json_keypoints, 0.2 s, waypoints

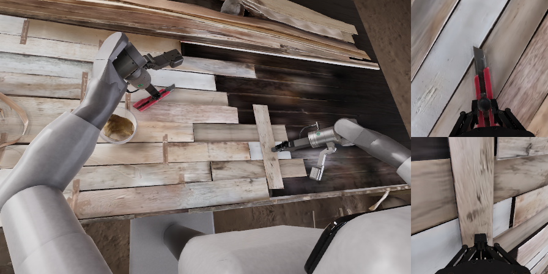R 328 -311 18, -1 57 -82, -1 82 57, 0. L 532 145 39, 24 -34 -91, -81 -58 0, 20. Camera 145 195 701, 31 -30 -90, -8 -95 29
{"right": {"points": [329.1, -378.8, 116.8, 328.6, -319.0, 12.3, 328.3, -302.5, 23.7]}, "left": {"points": [502.9, 185.9, 148.1, 516.0, 133.0, 39.3, 548.5, 156.2, 39.3]}}

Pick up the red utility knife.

{"right": {"points": [329.3, -377.9, 117.7, 328.9, -318.5, 12.9, 328.7, -302.0, 24.2]}, "left": {"points": [500.6, 190.2, 150.6, 506.2, 131.4, 42.5, 551.4, 163.0, 41.8]}}
